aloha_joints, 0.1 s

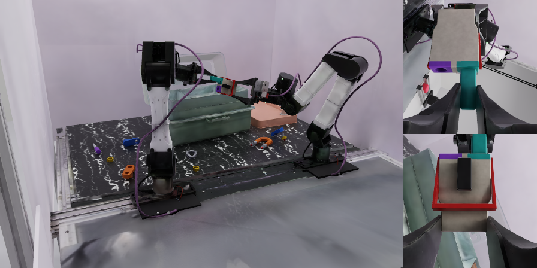R joints 28 70 14 72 -38 -61, 264 -73 245, 38 90 21, 21 -31 93, 49. L joints -21 94 82 -36 68 -57, 264 22 293, -11 -95 -28, 21 -30 93, 18. Camera -919 553 583, 86 -35 -37, -38 -93 0
[-0.367, 1.633, 1.424, -0.636, 1.192, -1.000, 0.20, 0.491, 1.219, 0.253, 1.253, -0.657, -1.070, 0.54]

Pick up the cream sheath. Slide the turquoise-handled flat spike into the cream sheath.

[-0.363, 1.631, 1.436, -0.633, 1.194, -1.001, 0.33, 0.486, 1.222, 0.259, 1.256, -0.675, -1.068, 0.06]
